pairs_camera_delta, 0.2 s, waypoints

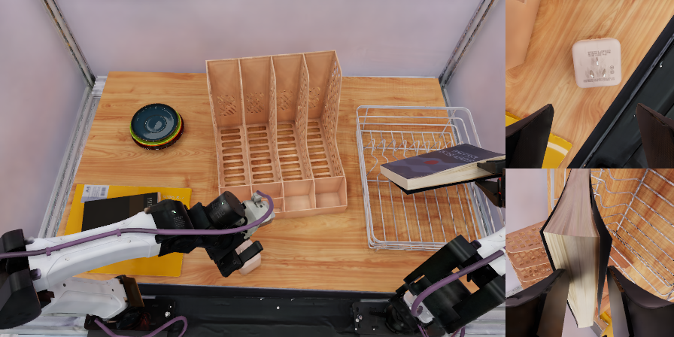R 479 8 808, -2 -32 95, 19 93 32, 37. L -47 178 872, 46 23 86, 49 74 -46, 77. Camera 961, -1 -52 -86

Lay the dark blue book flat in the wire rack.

R: position x=-7 y=+8 z=+4 rotation rx=-3.6 ry=-10.7 rz=+9.4 grip=-37 | L: grip=+1
